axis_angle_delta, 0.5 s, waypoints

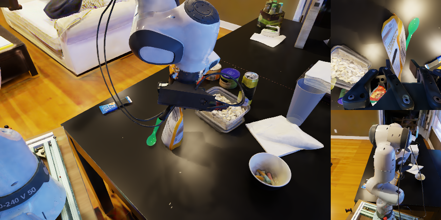R 457 50 170, 9 33 -94, -80 59 13, 44. Camera 149 -391 623, 38 64 -67, 85 -52 -1

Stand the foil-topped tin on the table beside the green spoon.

position: -0.3 -0.1 0.2; rotation: 0.42 0.69 0.59 0.4; gripper: 7.4
